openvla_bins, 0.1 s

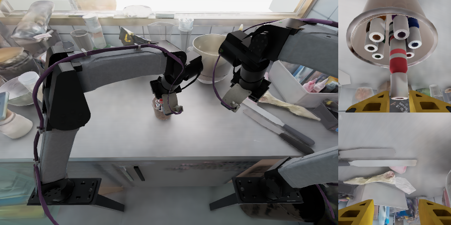R 273 -68 494, 38 27 88, -65 -61 46, 41. L -30 -80 578, -23 13 96, -92 28 -26, 15. Camera 546, 1 -62 -79

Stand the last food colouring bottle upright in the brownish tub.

128 128 128 128 128 128 113 128 134 134 128 128 128 0
